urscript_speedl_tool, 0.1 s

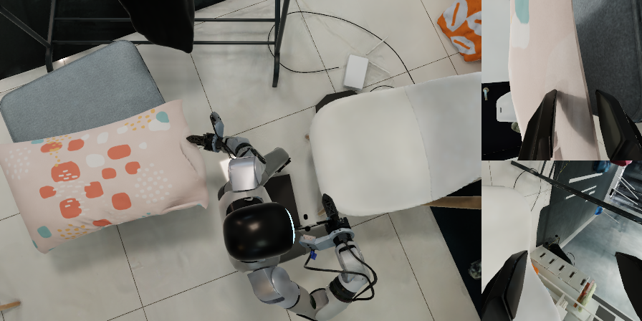R 240 1099 55, -18 54 82, -35 -81 46, 78. L -178 1391 302, -93 32 19, 33 94 3, 34. Camera 1878, 0 99 16, 100 0 0

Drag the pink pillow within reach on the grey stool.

speedl(in_tool([0.000, 0.000, 0.000, 0.00, 0.00, 0.00]), a=5) # right
rq_move(0) # right
speedl(in_tool([-0.022, 0.019, -0.006, -0.08, 0.01, -0.07]), a=5) # left
rq_move(253) # left
